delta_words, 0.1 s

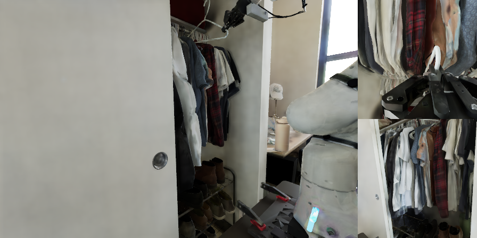R 264 -383 844, -48 42 77, -85 1 -53, 6. Camera 403, 0 12 99, 100 3 0

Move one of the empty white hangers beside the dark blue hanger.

R left 23 away 44 tipnear 1 close 5
